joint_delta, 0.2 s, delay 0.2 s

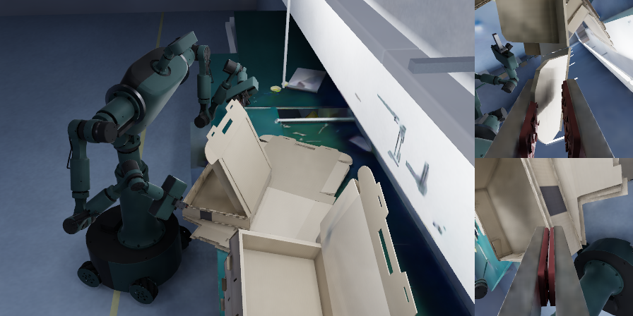R joints 132 -65 78 130 56 -90 -117, 277 -309 163, 28 62 -73, -29 -67 -68, 0. L joints -127 -101 88 -150 -66 98 -119, 330 187 354, 32 -94 -12, 82 21 53, 11. Camera 910 -1477 1277, -28 78 -56, 94 34 0

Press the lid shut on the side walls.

L540497496484486499561499
